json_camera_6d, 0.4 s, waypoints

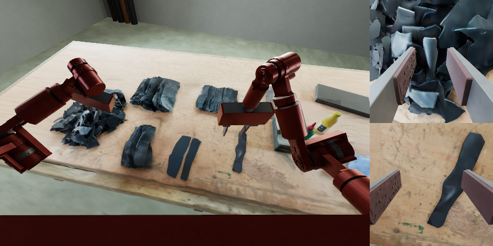R 195 39 644, -1 52 86, 100 -2 2, 67. L -397 -52 712, -33 35 88, 92 34 21, 32. Base. Head 0 52. Camera 616, 0 -63 -78
{"right": {"position": [0.195, 0.039, 0.644], "rotation": [-0.026, -0.855, 0.517, 1.000, -0.020, 0.018], "gripper": 0.067}, "left": {"position": [-0.397, -0.052, 0.712], "rotation": [0.222, -0.873, 0.435, 0.917, 0.339, 0.211], "gripper": 0.032}, "base": [0.000, 0.000, 0.000], "head": [0.000, 0.901]}

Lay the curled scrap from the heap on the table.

{"right": {"position": [0.189, 0.035, 0.640], "rotation": [-0.076, -0.862, 0.502, 0.997, -0.062, 0.046], "gripper": 0.068}, "left": {"position": [-0.398, -0.051, 0.717], "rotation": [0.217, -0.874, 0.435, 0.908, 0.344, 0.238], "gripper": 0.028}, "base": [0.000, 0.000, 0.001], "head": [0.000, 0.899]}
